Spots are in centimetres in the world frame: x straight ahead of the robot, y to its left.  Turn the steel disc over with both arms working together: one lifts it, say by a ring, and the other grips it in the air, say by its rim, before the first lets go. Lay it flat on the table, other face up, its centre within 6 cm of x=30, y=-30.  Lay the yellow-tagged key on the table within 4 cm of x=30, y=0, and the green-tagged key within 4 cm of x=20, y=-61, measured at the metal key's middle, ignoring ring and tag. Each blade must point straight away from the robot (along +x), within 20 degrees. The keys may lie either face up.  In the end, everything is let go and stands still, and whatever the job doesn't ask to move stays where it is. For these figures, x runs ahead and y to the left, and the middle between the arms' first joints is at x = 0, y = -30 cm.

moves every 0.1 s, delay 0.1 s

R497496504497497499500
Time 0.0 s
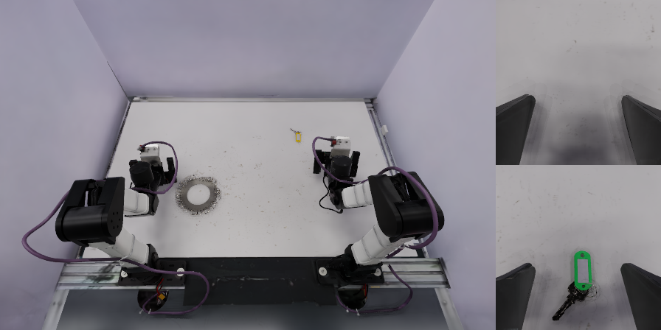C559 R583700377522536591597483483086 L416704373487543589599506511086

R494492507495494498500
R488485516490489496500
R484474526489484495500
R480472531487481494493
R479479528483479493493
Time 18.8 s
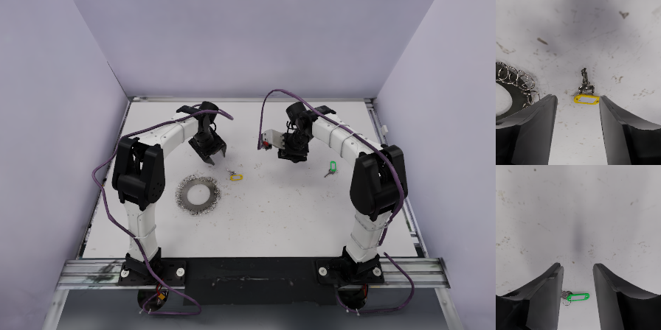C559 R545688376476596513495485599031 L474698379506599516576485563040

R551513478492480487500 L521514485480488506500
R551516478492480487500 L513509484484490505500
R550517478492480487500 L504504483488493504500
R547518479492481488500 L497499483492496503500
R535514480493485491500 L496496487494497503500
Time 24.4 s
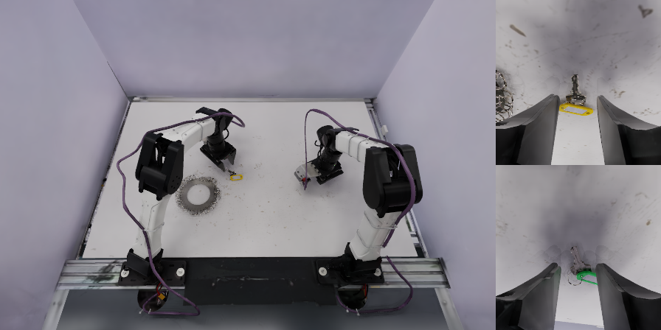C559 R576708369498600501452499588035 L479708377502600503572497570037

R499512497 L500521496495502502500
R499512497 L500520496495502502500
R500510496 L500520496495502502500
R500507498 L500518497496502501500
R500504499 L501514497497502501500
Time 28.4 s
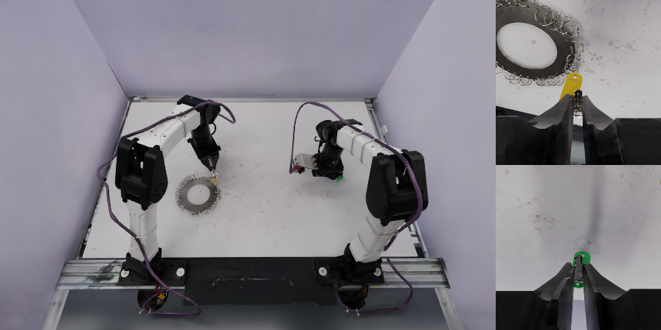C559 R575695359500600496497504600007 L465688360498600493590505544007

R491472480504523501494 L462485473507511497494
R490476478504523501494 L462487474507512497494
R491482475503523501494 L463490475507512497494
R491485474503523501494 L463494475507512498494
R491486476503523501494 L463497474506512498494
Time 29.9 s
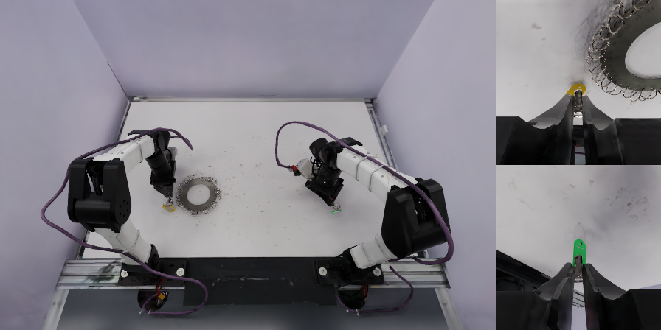C559 R569693333502600495561502579007 L430702345500600493600500507007

R486494481507527502494 L481509535507506500494
R485496476507530502494 L482511533506504500494
R485497475507532502494 L482513531506502500494
R493502488507534503494 L486511525506500500494
R501507500506534503494 L489508521506500500494
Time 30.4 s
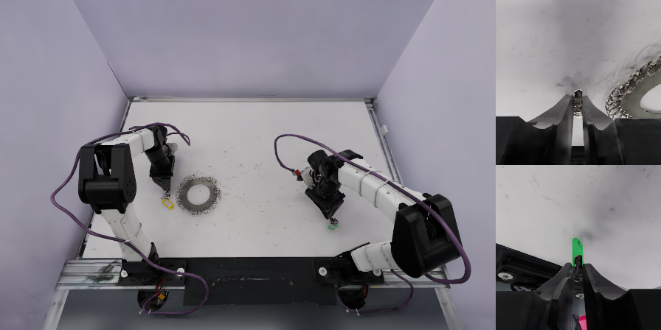C559 R566694322503600496581500559007 L425710355501600494600499501007

R508508516506534503494 L492501516506500500494
R512507527507534502494 L493495514506499500494
R512507532506532502494 L494495512506499500494
R512508534506531501494 L494495512506499500494
R513509537507525501494 L494495512506499500494
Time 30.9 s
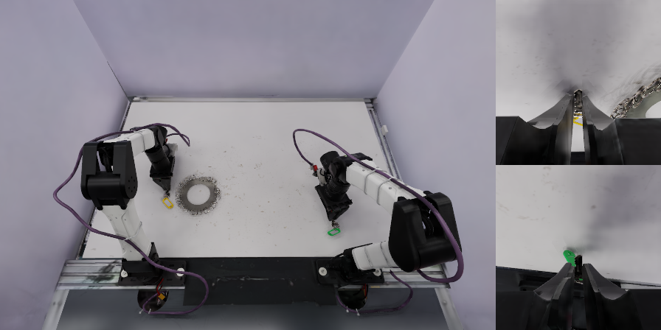C559 R572700322502600494597499524007 L424712356501600493600499500007

R512508539509519501494 L494495512506499500494
R508504538510513501494 L494495512506499500494
R506503536510508501494 L496495510505499501494
R505502533509505501494 L498495508504499501494
R505502531509504501494 L500496504
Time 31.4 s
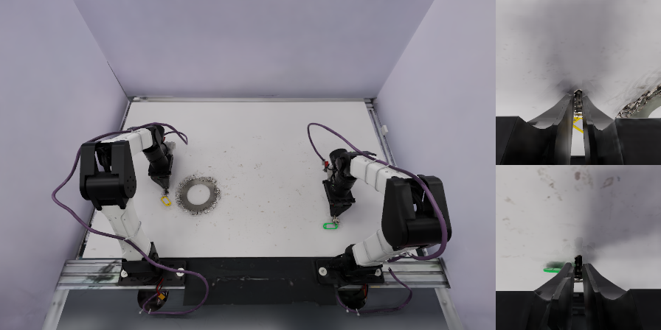C559 R577707329501600493600499506007 L423712358501600497600499501007

R504500528508503501494 L500496502
R503497526508502501494 L501496500
R502497525508501501494 L501496500
R502498524508501501494 L501496500
R502499523508500501494 L500496499
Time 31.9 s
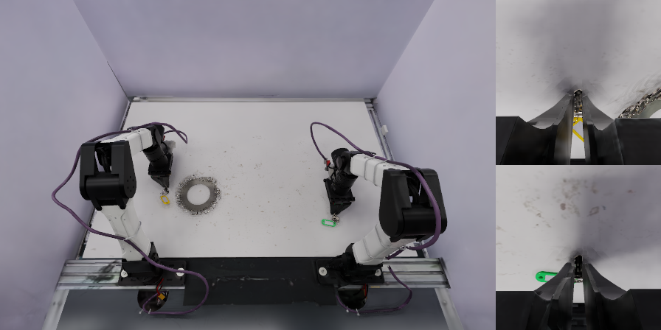C559 R578710331501600494600499503007 L422712360500600499600500501007

R503500523508500501494 L500497497
R502498521507500501494 L501497496
R502498520507501501494 L501498496
R502497520507501500494 L501500496
R502497520507501500494 L501500495
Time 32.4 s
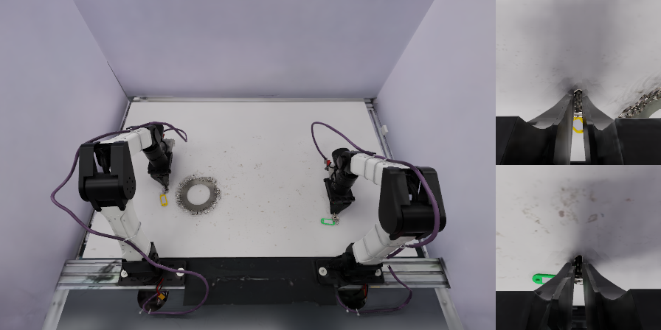C559 R579710331500600494600500503007 L422711360500600501600500501007

R502497520507501500494 L501500496
R502497520507501500494 L501500496
R502497520507501500494 L501500498
R502497520507501500494
R502497520507501500494
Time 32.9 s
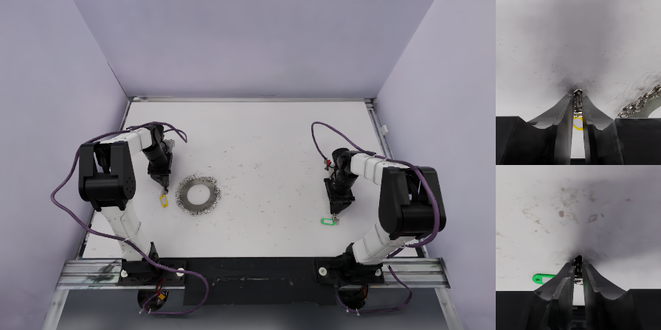C559 R579710331500600493600500503007 L422711359500600499600500502007

R502497520507501500494
R502497520507501500494
R502497520508501500494
R502497520508501500518 L500501500500500499518
R502497520508501500518 L500501500500500499518
R502497520508500500516 L500501501500501500516
R503497517507500499500
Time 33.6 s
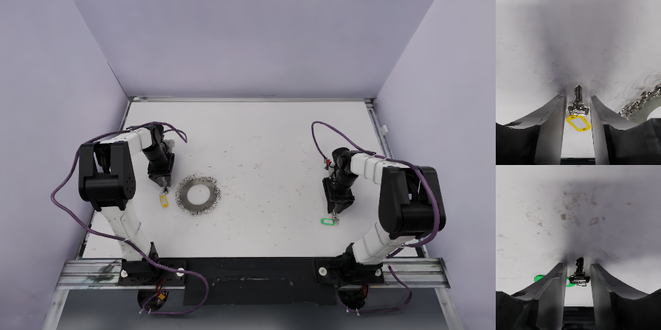C559 R578710332499600494600501503023 L422711359500600499600500502024

R503497517507500499500
R503497517507500499500
R503497517507500499500
R503497517506500499500
R503497517507500499500
R503492517507500499500 L500492500
R503486517507500499500 L500484500
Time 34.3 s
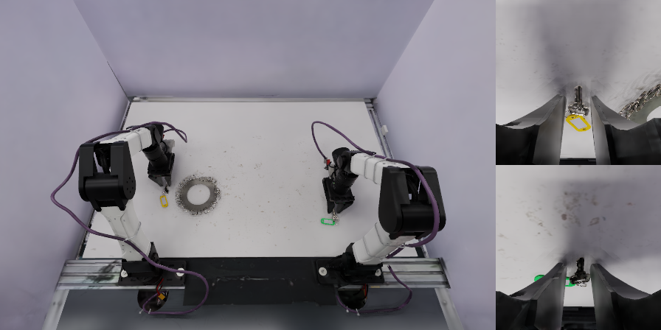C559 R578710332499600494600501503023 L422711360500600499600500502024

R503475517507500499500 L503473499500508500500
R503465517507500499500 L505466497500515500500
R503456513505500499500 L511463494500523500506
R503451506504501499500 L518464492499528500506
R503461501 L526473490498530500524
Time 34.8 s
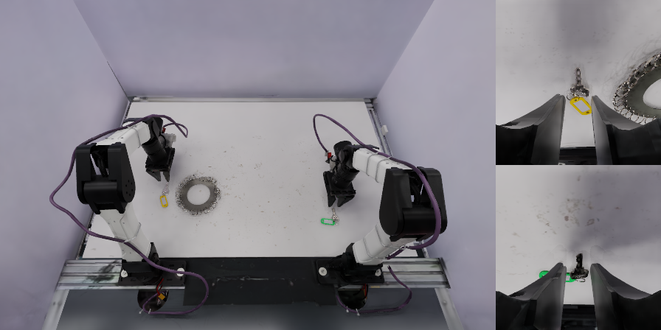C559 R578703338499600500600501504024 L424701361500600501599500487029

R503472497 L529482488498530500520
R502482495 L529492488498528500533
R502485497 L525497489499525500520
R502485500 L521499491499521500514
R502486502 L512501492499515500500
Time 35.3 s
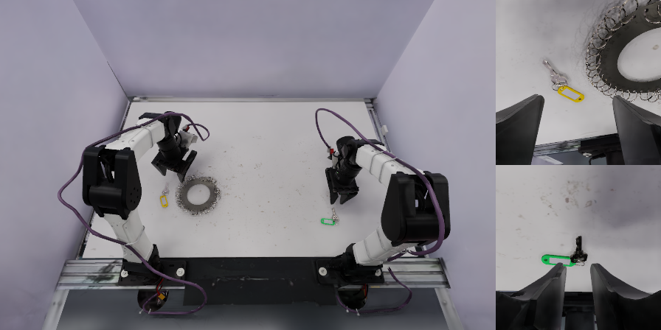C559 R579699336499600498600501503024 L436697359500600500590500456068

R502487503 L509504491498513500506
R502491503 L507506491498511500506
R501496501 L508508491498511500500
L509509491499511500500
L508510492499510500500
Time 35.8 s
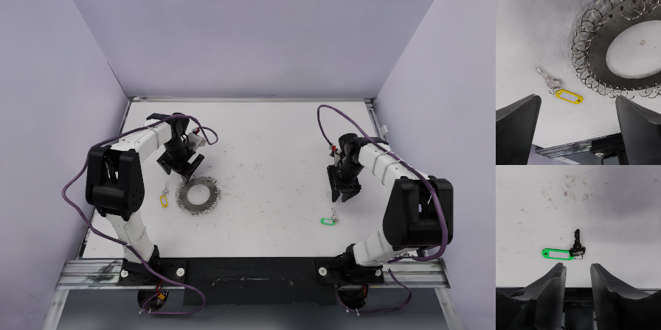C559 R579696337500600501600500503024 L439698358500600500584500445074

L508510493500510500500
L507509495500509500500
L505508495500507500500
L503506496500505500500
L501505495499503500500
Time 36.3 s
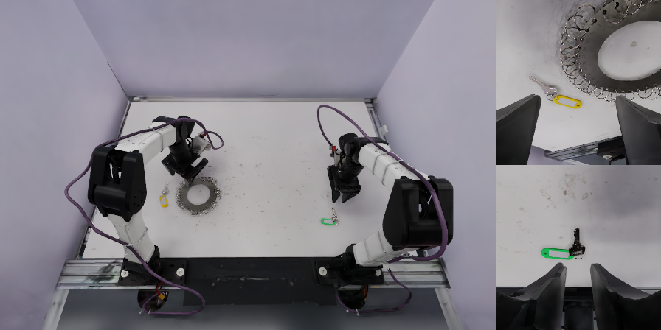C559 R579696337500600501600500503024 L441699358500600500579500439074

L501505495499503500500
L501505495
L501505494
L501504495
L501502497
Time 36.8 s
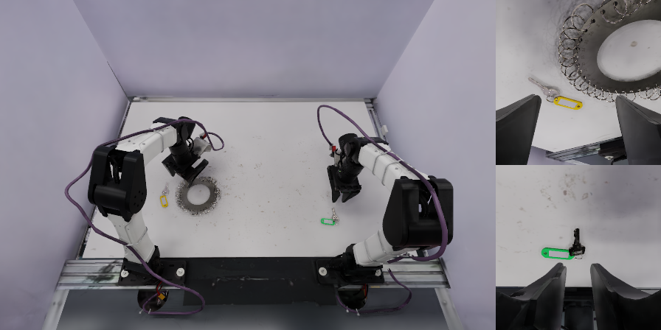C559 R579696337500600501600500503024 L441700357500600499578500438074

hold
hold
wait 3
L503502501
L505505502
L506511503
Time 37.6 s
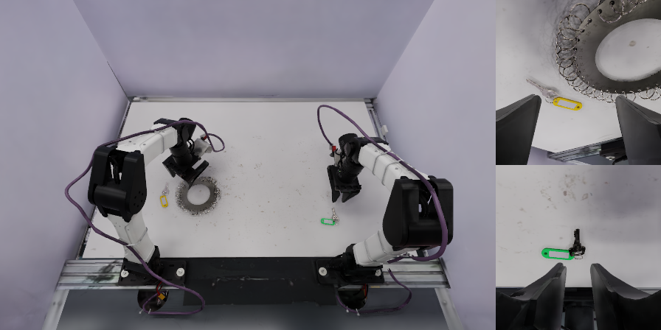C559 R579696337500600501600500503024 L441700357500600500577500437074

L506517503
L504521502
L502524500
L501526500497498501500
L501526499497498501500
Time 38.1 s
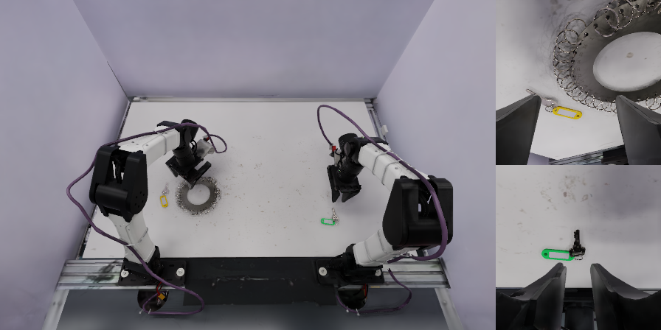C559 R579696337500600501600500503024 L443704358500600502576501436074

L501522500497498501500
L500520499498498501500
L500519500498497501500
L500518499497497501500
L500519498497497501500
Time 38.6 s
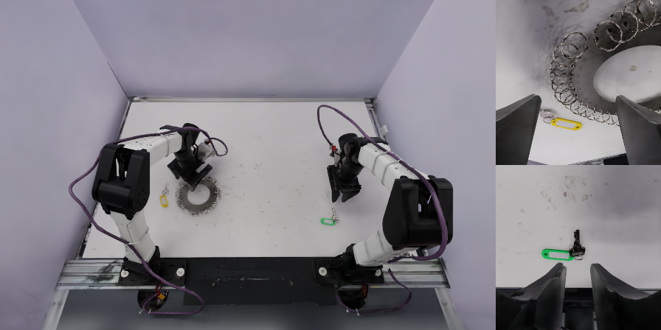C559 R579696337500600501600500503024 L443708358500600502576501435074

L499520498497497501500
L499520497497497501500
L499517498497497501500
L500514498497497501500
L500512498497497501500
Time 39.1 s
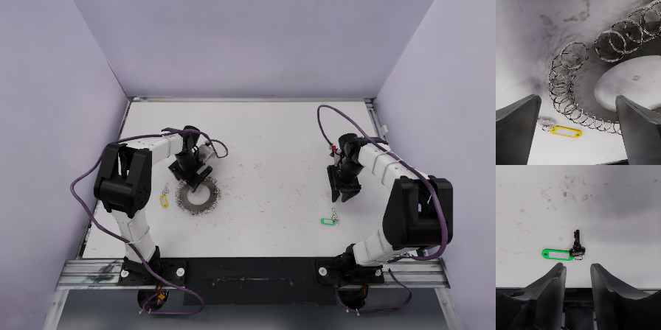C559 R579696337500600501600500503024 L443711358500600502576501435074

L499511497496497501500
L499511497496497501500
L499511496496497501500
L499509497497498501500
L500505499
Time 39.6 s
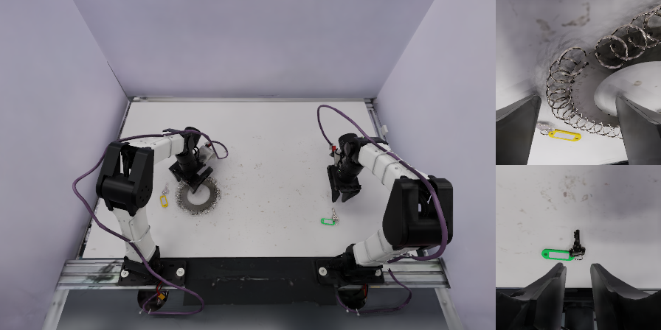C559 R579696337500600501600500503024 L443712358500600500577500436074

L500505499
L500505499499498500460
L500505499499498500460
L499504499499499501460
L499504499499500501460
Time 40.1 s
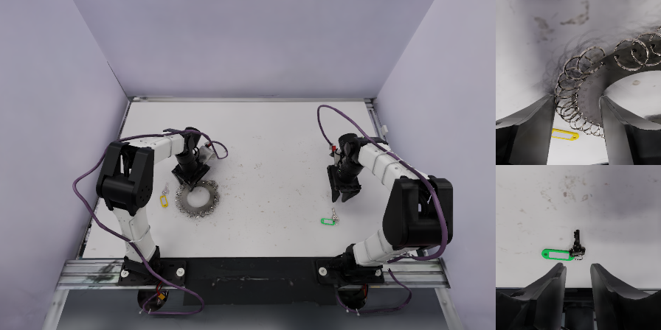C559 R579696337500600501600500503024 L443712357500600500578500437043

L499504499499500501460
L499504500499500500460
L499504500
L499504499
L499504499
L499504499
L499504499
L499504500
L499504499
L499504499
R495497500503499502500 L502494500
R491495500506498505500 L506485500500500499490
R482490500511496510508 L510476502505498493490
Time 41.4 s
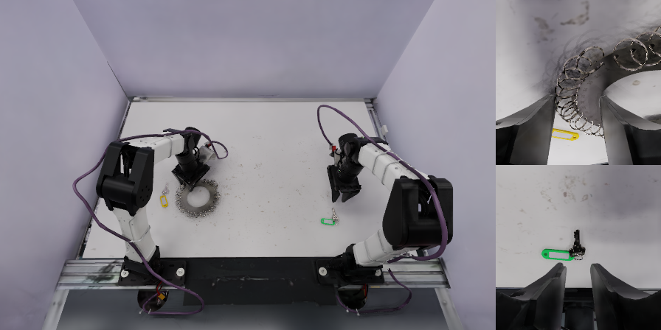C559 R579696337500600501600500503024 L443712357500600500578500437042

R474486499517494514508 L514469504510497487490
R468485497519492517510 L516464505515497481466
R464485498520490519505 L518461505518497477474
R464487500519488519508 L521459508520498474474
R463487501520487520506 L523461511520498474474
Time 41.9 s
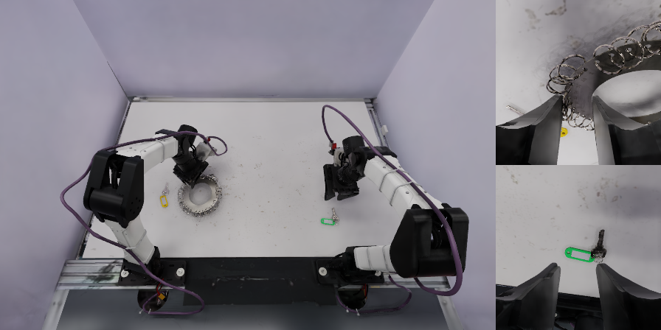C559 R571690336483596522598515509037 L448703356516598511579494439027

R463487501520485520509 L526464513520500473490
R463486501521484520505 L529465513520501472490
R462485502521483520508 L531465513520502472490
R462484503521482520505 L532463514521503471490
R462484503521482519508 L535461516522505471490
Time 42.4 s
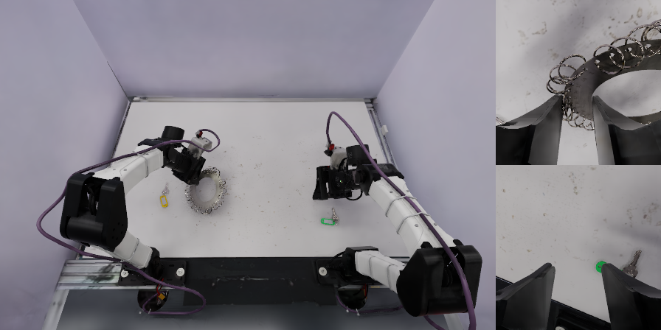C559 R561686336462585537592530525048 L455697356539588526577485438027

R462483503521481519505 L536461517522507471490
R462483502522480519508 L537461517522508471490
R462482502522479519505 L538461517523509471490
R462482502523479519507 L539461516523511471490
R461481501523478518500 L539459517524512472490
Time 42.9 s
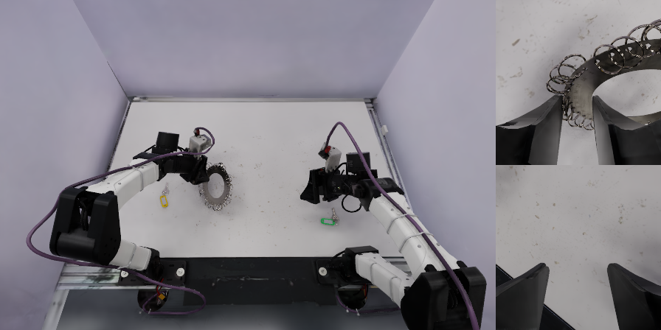C559 R549682337438565544577541549059 L466692358565567537567474430027

R461480501523478518506 L541456517525514472490
R461479500524477518500 L541456516526515473490
R462480500524477518506 L542457513526517474490
R463480499524477517500 L542460511525519475490
R463481498524477517505 L541461509525520476490
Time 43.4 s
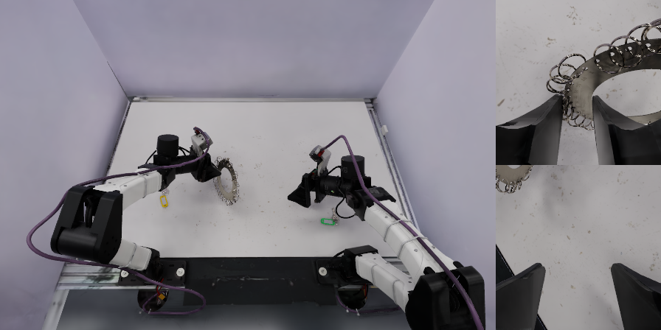C559 R537678337419543539556540572068 L478685361584540538550474417027

R463482497523477517500 L540460508525520477490
R464483496523477516500 L539459506526521479490
R465482495523477516500 L538458504527522480490
R465482495524476516500 L537457503528523482490
R467483493523477515500 L536455505528523483490
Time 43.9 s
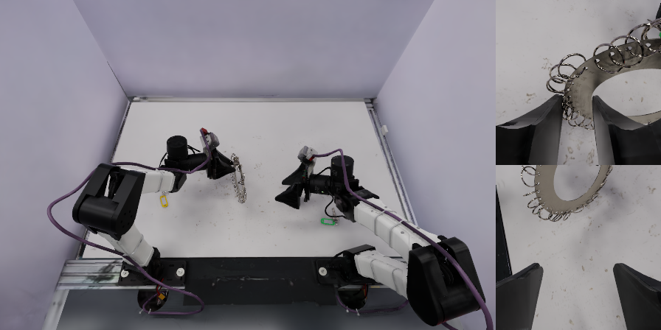C559 R524676338406522525531531590070 L491683362596515523526480406027

R476485492519482512500 L527455506526517487490
R479485491519483511500 L516459505521511490490
R481487490518484510500 L507467502516506493490
R481491490516484509500 L503473503512504495490
R486492491513488507500 L503477504510503496490
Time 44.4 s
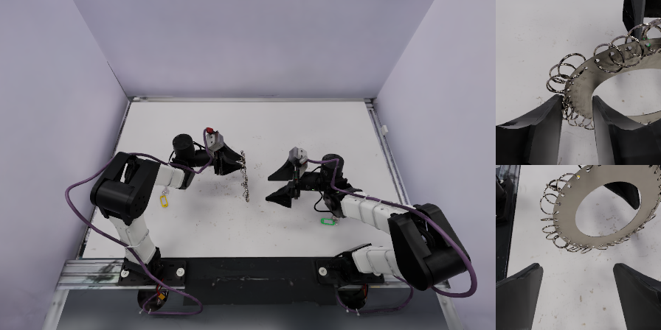C559 R515675338401509509510518598070 L497677363599503512512493401027

R489489492512489507500 L502480505508502497490
R490488493512490507500 L502482505507501498490
R489491493511490506500 L501488504505500499490
R488491494511490506500 L500493502
R488489495512490506500 L499495501
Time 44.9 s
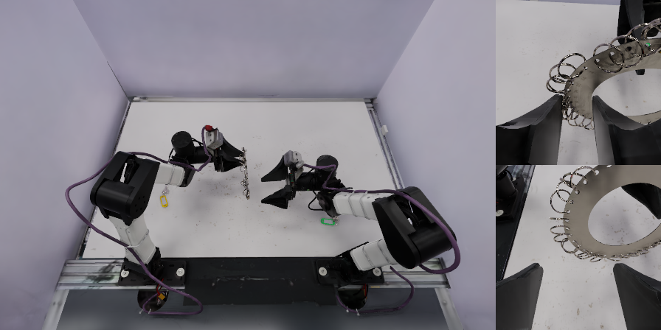C559 R511675337400504500501510599070 L498673364600501510510498400027

R488489495512491506500 L499495501
R492490495509493504500 L500495501
R495491495507495503500 L500496501
R498491496506496503500 L500497501
R498492496505497503500
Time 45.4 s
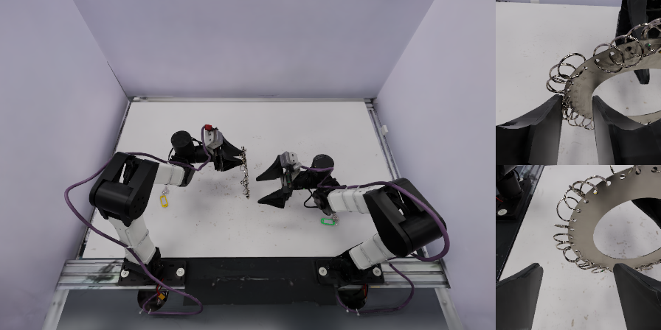C559 R509674337400501495495505600070 L498671364600500510510500400027

R499493496505497502500
R499495496504497502500 L499502500
R499496497503498501500 L500502500
R499496498503499501500
R499498499
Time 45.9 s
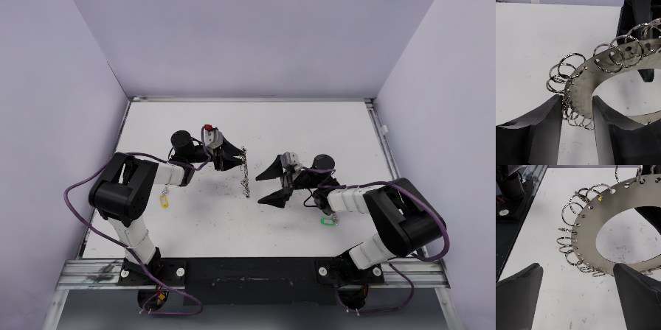C559 R508672336400500492492502600070 L498671364600500510510500400027

hold
hold
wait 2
R495500501
R489502502501501498500
R482503503501502497500
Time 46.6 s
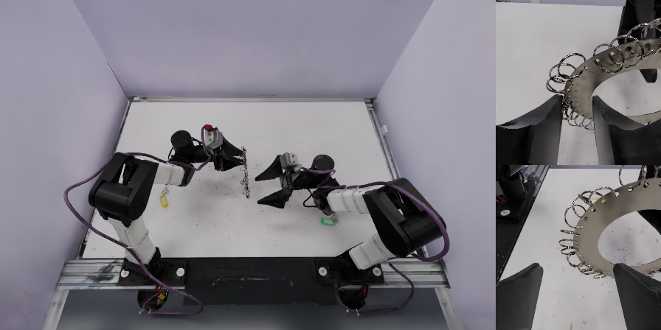C559 R507672335400500491491500600070 L498672364600501510510500400027

R480505506500504496500
R482508508499505495500
R487510509497506495500
R490510509497505496500
R491510507497505497500
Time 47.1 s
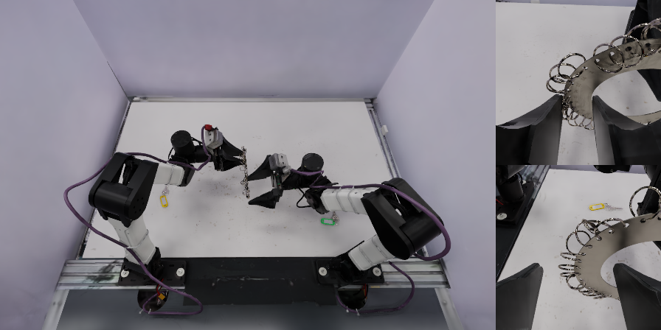C559 R500671335400502491491497600070 L498672364600501510510500400027

R491511506497504497500
R490511506497503497500
R490509506497503498500
R491509506497503498500
R495509505497503498500
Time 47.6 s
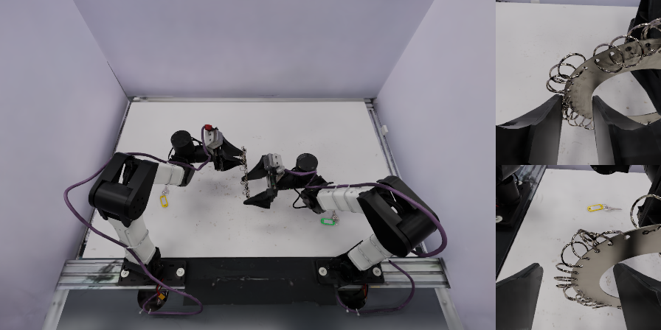C559 R497672335400503492492498600070 L498672364600501510510500400027

R497507506498503498500
R498505507498503498500
R499505506498503498500
R499506505498502498500
R500507504497502498500
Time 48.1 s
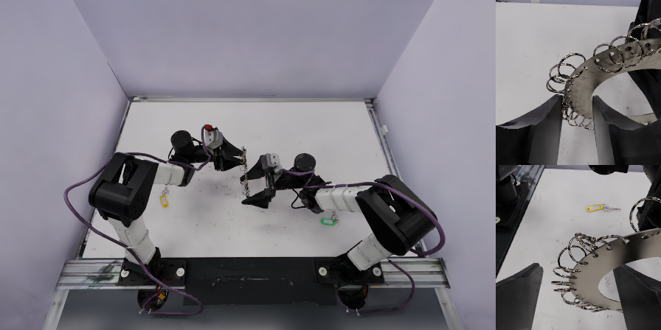C559 R496672336400503493493498600070 L498672364600501510510500400027

R500507503498502498500
R500506503
R500504502
R500502501
hold
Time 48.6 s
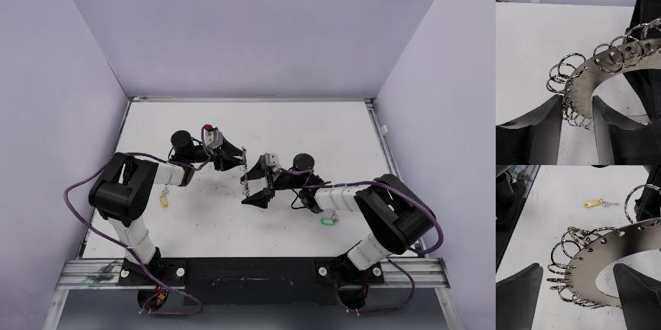C559 R496674337400505495495501600070 L498672364600501510510500400027

hold
hold
R500499500500500501460
R500499500500500501460
R500499500500500501460
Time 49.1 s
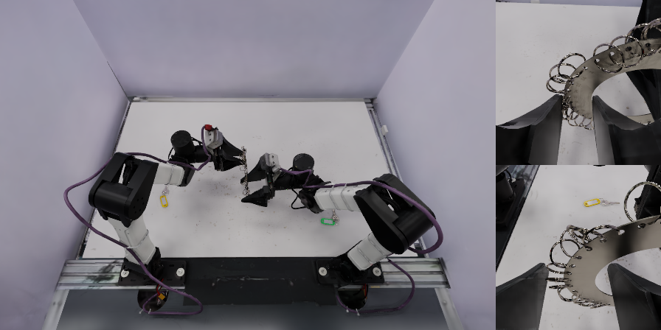C559 R496674336400504494494500600046 L498671365599500511511500401027

R500499501500501501460 L500501497
R500499502500501501460 L500501497
R500499501500501500460 L500501498
L500501497
L500501497
